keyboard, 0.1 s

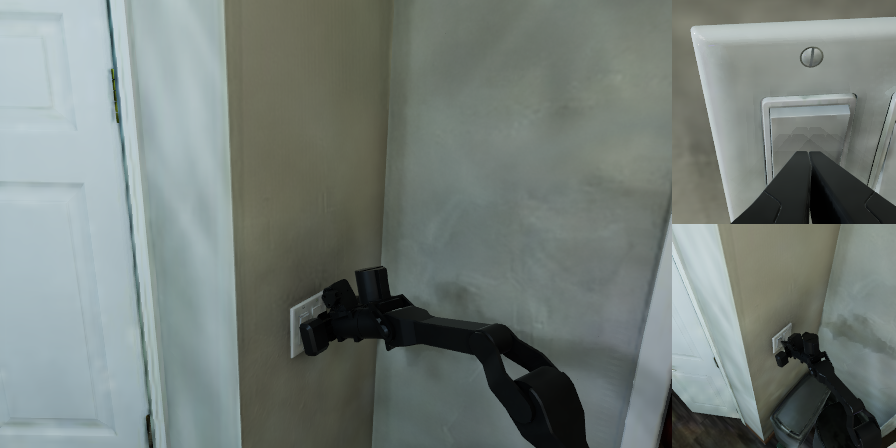R -41 439 827, -74 33 58, 62 2 78, 0. Camera 642, 1 26 97, 100 -2 0

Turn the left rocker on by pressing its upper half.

> a2 w2
